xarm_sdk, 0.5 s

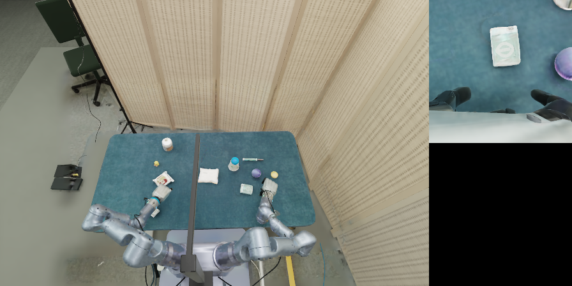R 382 -345 96, 12 40 -91, 96 -30 0, 73, tips -16 89 122, -32 150 129, -32 79 85, -47 75 75, -63 69 70. L 345 250 56, 2 16 -99, 77 -63 -9, 96, tips 5 73 131, 21 157 136, 27 73 101, 42 71 88, 56 65 74. Camera -137 -44 1399, 55 -1 -84, 0 -100 1
right.set_servo_cartesian([382.3, -344.7, 96.0, -179.7, -24.4, 72.7])
right.set_gripper_position(610)
right.move_thumb(-15.6, 88.6, 121.8)
right.move_index(-31.6, 149.5, 129.3)
right.move_middle(-32.2, 78.6, 85.4)
right.move_ring(-47.0, 75.2, 74.5)
right.move_little(-63.2, 69.1, 70.2)
left.set_servo_cartesian([345.4, 249.7, 56.4, -174.9, -7.9, 50.2])
left.set_gripper_position(781)
left.move_thumb(5.4, 73.1, 131.4)
left.move_index(20.5, 156.7, 135.9)
left.move_middle(27.1, 73.2, 101.4)
left.move_ring(42.0, 71.2, 87.9)
left.move_little(56.2, 64.7, 74.1)

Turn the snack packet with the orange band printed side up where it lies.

right.set_servo_cartesian([382.4, -344.7, 96.0, -179.8, -24.4, 72.7])
right.set_gripper_position(671)
right.move_thumb(-15.4, 89.3, 121.3)
right.move_index(-31.6, 148.7, 129.5)
left.set_servo_cartesian([403.8, 190.7, 61.3, -172.5, -6.6, 47.0])
left.set_gripper_position(834)
left.move_thumb(5.4, 73.3, 131.3)
left.move_index(20.5, 156.6, 135.9)
